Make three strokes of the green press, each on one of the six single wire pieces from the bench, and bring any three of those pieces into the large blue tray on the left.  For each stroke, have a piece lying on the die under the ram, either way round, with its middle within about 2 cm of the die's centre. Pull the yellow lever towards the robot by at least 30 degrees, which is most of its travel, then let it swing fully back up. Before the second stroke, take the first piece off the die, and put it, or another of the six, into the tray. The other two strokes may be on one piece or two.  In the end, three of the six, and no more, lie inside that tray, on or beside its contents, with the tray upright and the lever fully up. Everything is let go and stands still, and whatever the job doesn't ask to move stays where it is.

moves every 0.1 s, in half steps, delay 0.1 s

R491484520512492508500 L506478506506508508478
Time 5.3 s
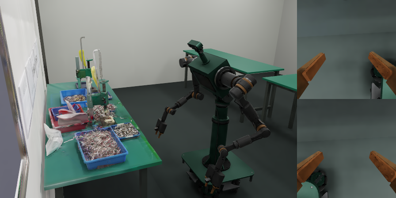C520 R519805815468594488469501595072e609710855 L603807624468594488469501595072e695704649 E500540

R485468544525484515500 L508454513513516517478
R475440555535472527500e505480561 L515420505513524523487
R468416559544464534500e504472582 L517390493511530529500
R471394549545462541500 L520376471504532525500
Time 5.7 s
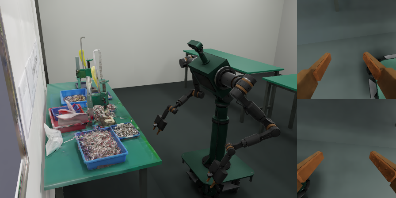C520 R513794824453588501456476587072e611708862 L604794625453588501482489598053e706695635 E500540

R473378537543462546500 L522370448495534521500
R486372523535464546500e519454580 L511376442490532516500
R496368511528466543500e515446587 L508386446489532507500
R506368506521468543500 L489380452484540503500
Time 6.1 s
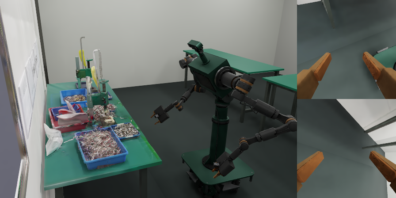C520 R508766829424565506451437560072e616699877 L607767614442581511507491599052e715670606 E500540

R513368506515472543500 L479374457478548501500
R520366511509470541500 L463368479476560496500
R523358512501468540500 L455364502472570490500
R522364516495468534500 L446378534467578485500
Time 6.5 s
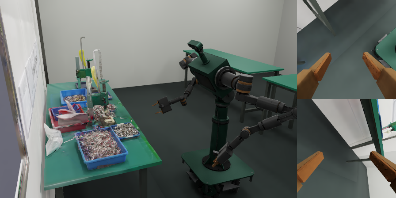C520 R510740828408539493462419545072e620687892 L602742605447583517537505593052e706642579 E500540

R518368517490466530500 L438380557462584481500
R507370511487460525500 L424394567460580487500
R503372505483454518500 L416408567456578487500
R485374489480444504500 L407420574454568486500
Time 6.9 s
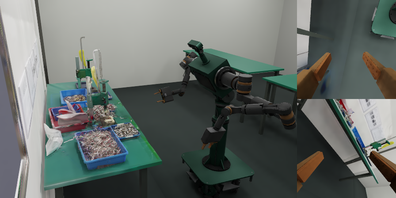C520 R514707830409513460468416545072e605656916 L588716615473595515586517547052e670632564 E500540

R472376471479434493500 L391422577455558491500
R455390447483436482500 L396428581464542488500
R446408423488438473500 L406436584468528487500
R444422403493448470500 L425438591476516483500
